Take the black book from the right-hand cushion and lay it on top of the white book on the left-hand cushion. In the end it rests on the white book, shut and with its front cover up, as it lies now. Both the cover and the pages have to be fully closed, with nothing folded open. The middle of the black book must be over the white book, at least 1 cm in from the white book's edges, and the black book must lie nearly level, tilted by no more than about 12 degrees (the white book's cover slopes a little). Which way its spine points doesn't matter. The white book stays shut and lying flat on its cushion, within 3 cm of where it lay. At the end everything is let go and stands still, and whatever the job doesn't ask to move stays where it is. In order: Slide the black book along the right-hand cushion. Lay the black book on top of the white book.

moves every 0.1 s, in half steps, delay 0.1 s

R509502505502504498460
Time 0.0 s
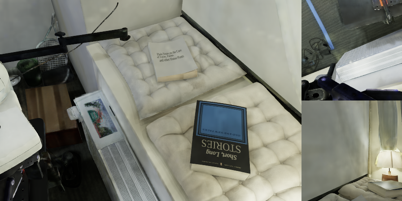C548 R457601284501599484500516599101e340512309

R519504512502508498460
R543510527507520495460
R567514544511528491460
R560510539509524493460
R567512544509528495460
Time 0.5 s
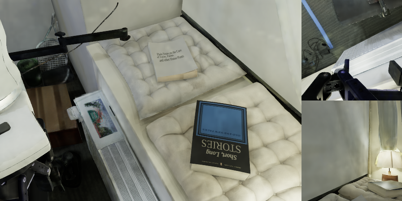C548 R463602288503599487509512599052e345510309

R575514547511532493460
R573512547511532493460
R581516552511532491470
R584516554513536491481
R577516549513532491492
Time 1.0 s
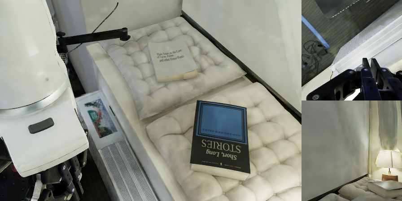C548 R475605295507599492528505596000e357504309

R581516552513534493500
R585516552513536491500
R579514549511534493500
R580516554513534491500
R584518556513536491500
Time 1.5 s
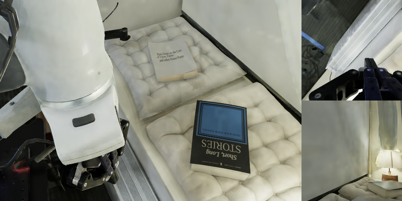C548 R488608304511599497547497588000e370501309

R577516551513532491500
R579518551513534491500
R582518554513536491500
R577516549513534493500
R580516554513534491500
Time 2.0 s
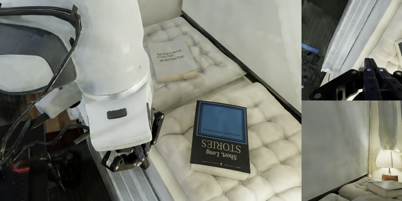C548 R500610311517599501562489578000e380500310

R584518556513536491500
R577516551513534491500
R580518554513534491500
R584518554515536492500
R577518551513534491500
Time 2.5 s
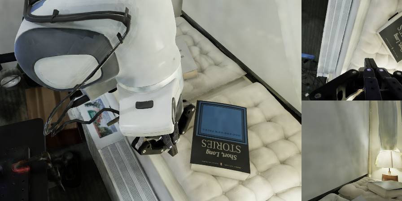C548 R514613319523597503575480563000e392501312

R580518554515534492500
R582520556515536492500
R577518551513532491500
R581518552513534491500
R583520552513536491500
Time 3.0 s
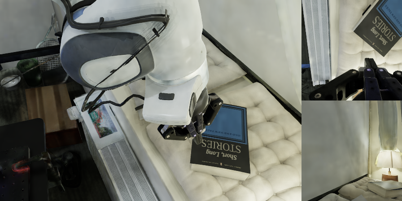C548 R527616328530595505585471545000e404503313

R577518547511532491500
R581520548511534491500
R579520545511532491500
R576518543509532491500
R557514531507522495500
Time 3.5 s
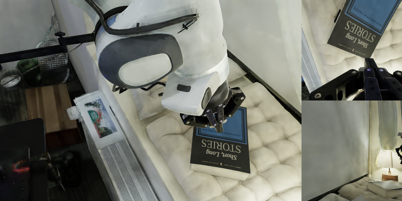C548 R540618337537593506590463524000e414506315

R550512524505520494500
R544508517505518494500
R543506515503518494500
R537508514502514496500
R533508514500512496500
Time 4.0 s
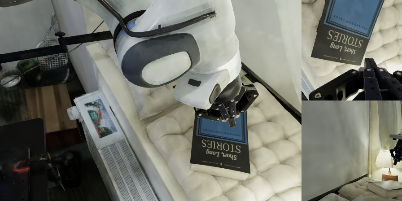C548 R547620342540592505591460512000e421510317

R529506511500512496500
R527506509500510496500
R525506509500510496500
R523506509500510496500
R519504506500508496500
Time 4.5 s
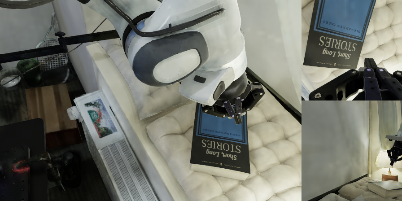C548 R551621344542591504591458506000e424512318

R514504504
R510502501
R506502499
R504502498
R504502498
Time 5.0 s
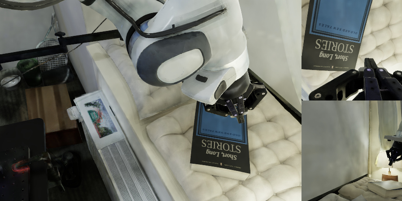C548 R553621345543590504590457504000e425512319

R504502498
hold
hold
hold
hold
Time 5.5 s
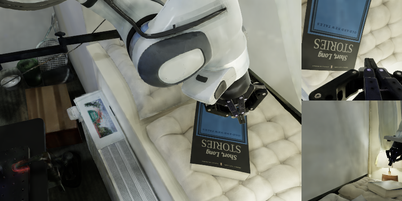C548 R553622345543590503590457503000e426513319

hold
R513514508502508502500
R529530513506516503500
R546550521507524505500
R559566527509530507500
R565570528509530507500
R571572528511532507500
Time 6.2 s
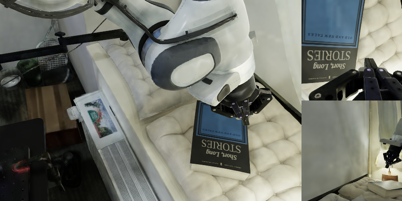C548 R559627348542591502590458491000e432517322

R571572528511534509500
R571568526511534509500
R567572528513536510500
R565576530515538510500
R550582524515536510500
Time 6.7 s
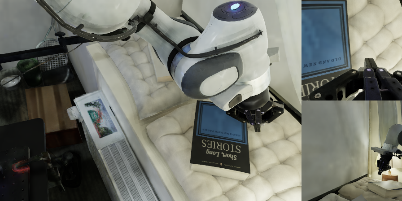C548 R572642353540592498587462468000e444531328

R534586518513534510500
R507574509511524509500
R485560504507516507500
R458532499505508507500
R440510495506506503500
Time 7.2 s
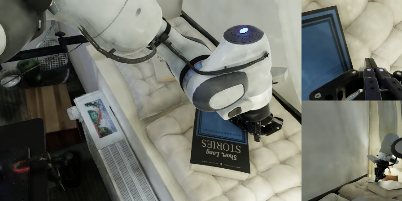C548 R574655354537593497583465456000e450540331

R420500493506504503500
R403494487506504503500
R383494485505504507500
R371496483505504509500
R365498484505502511500
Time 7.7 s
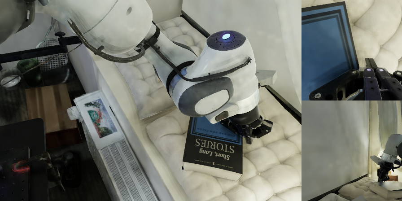C548 R568655353540592497581463455000e447536332

R365498484503502510500
R375498486503502510500
R387498487503502508500
R410476492503502508500
R428452494503502506500
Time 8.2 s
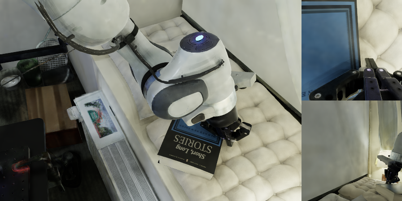C548 R555655351539592497582465455000e441528332

R444438498517512508500
R450432500529522511500
R450434496541530513500
R449438492545530513500
R441444487547528513500
